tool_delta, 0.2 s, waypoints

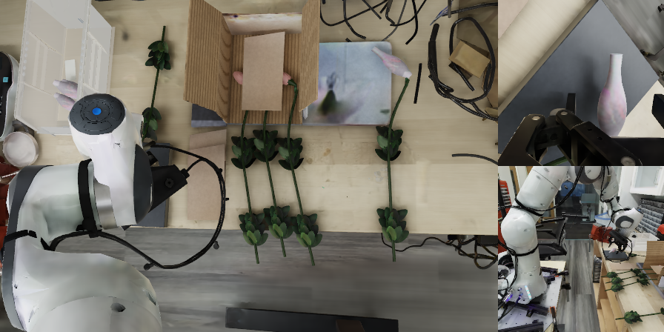R -373 808 48, -29 93 -25, -70 -38 -61, 76. Camera 865, -15 98 12, 99 15 0

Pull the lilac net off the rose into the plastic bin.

R494498504500500500459
